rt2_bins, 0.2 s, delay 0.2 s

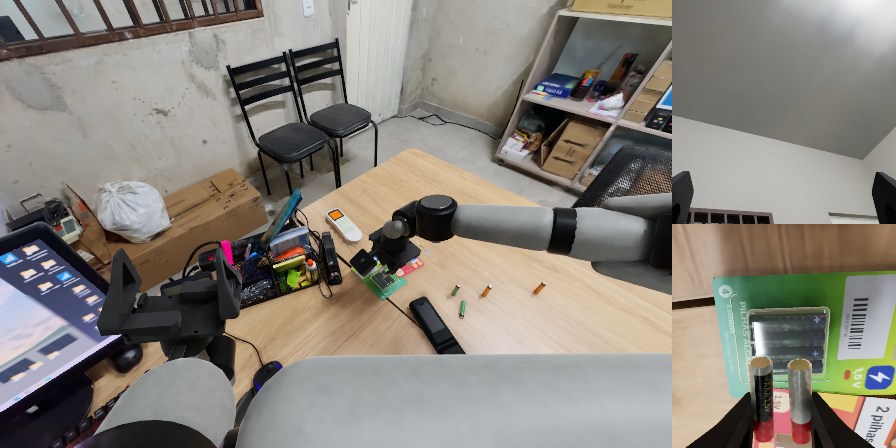R 449 -57 57, 1 -1 -100, 82 58 1, 27. L 239 241 372, 26 -18 95, 19 -95 -23, 89. Base. Camera 64 61 602, 70 2 -72, 0 -100 -2

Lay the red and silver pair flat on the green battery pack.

0 128 128 128 128 128 129 208 128 128 128 128 128 128 3 128 128 128
